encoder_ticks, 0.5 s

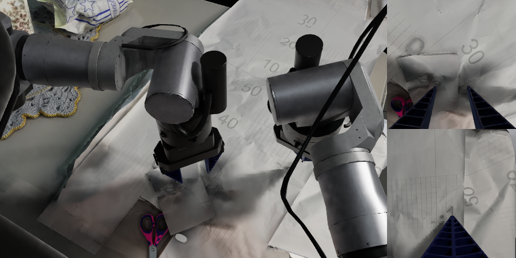R joints -58 -41 36 -79 -45 86 -48, 517 -224 49, 36 -6 -93, -9 -100 3, 1. L joints -77 19 -63 -73 67 85 -28, 386 -47 32, 6 -5 -100, 76 -65 8, 55. Camera 64 -226 711, 50 28 -82, 49 -87 0
1389,1587,2460,1146,1534,3024,1501,1,1167,2266,1336,1214,2813,3015,1727,55

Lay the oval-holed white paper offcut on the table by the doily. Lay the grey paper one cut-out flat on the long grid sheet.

1389,1587,2460,1146,1534,3024,1501,0,1171,2231,1326,1300,2817,2998,1781,40
